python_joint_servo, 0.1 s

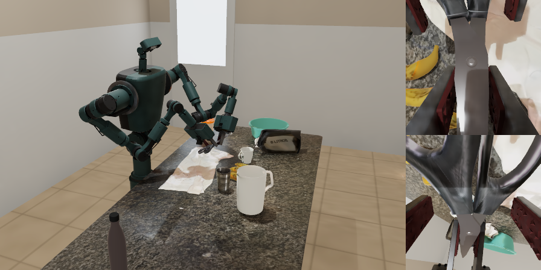R joints 123 -126 46 96 -10 -100 -18, 385 4 146, 47 42 -78, -84 47 -25, 62. L joints -132 -109 126 -92 -38 112 70, 416 50 146, -14 -48 -87, -76 61 -22, 19. Camera 948 -1679 847, -32 88 -34, 94 34 0
right.servo_j([2.145, -2.192, 0.804, 1.674, -0.181, -1.754, -0.317])
right.gripper.move(0.062)
left.servo_j([-2.303, -1.894, 2.202, -1.603, -0.672, 1.950, 1.227])
left.gripper.move(0.019)

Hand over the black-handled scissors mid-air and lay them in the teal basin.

right.servo_j([2.137, -2.190, 0.799, 1.763, -0.184, -1.834, -0.336])
left.gripper.move(0.000)
